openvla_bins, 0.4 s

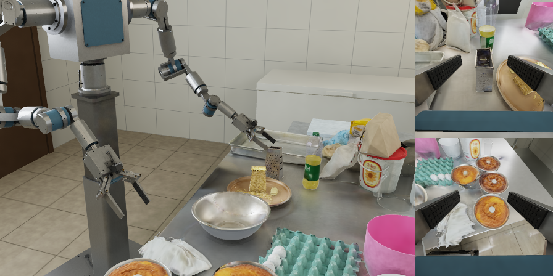R -201 207 1173, 60 78 -19, -59 27 -76, 93. L 302 37 1938, 75 63 -20, -47 31 -83, 91. Base. Camera 862, 0 -94 -34

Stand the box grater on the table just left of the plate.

128 128 128 128 128 128 253 119 115 128 128 128 128 255 128 128 128
